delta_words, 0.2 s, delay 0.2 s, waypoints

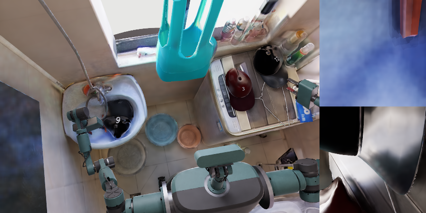R 712 1172 416, -43 56 71, 34 82 -45, 60. L -396 1403 195, 23 96 -14, 94 -18 30, 79. Camera 2127, 0 97 24, 100 0 0

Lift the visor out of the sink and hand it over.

R right 0 tipaway 0 open 1 L left 5 up 23 away 4 tipleft 1 open 3
